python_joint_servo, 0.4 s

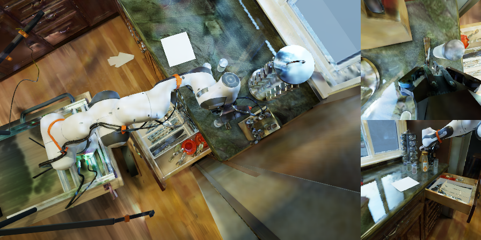R joints -4 46 -4 -63 -12 110 -92, 757 -141 37, -2 -25 -97, -100 1 1, 25. Camera 498 -214 1247, 4 10 -99, 93 -37 0
arm.servo_j([-0.066, 0.796, -0.072, -1.100, -0.207, 1.927, -1.613])
arm.gripper.move(0.025)

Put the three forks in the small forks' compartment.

arm.servo_j([-0.069, 0.820, -0.078, -1.123, -0.211, 1.985, -1.599])
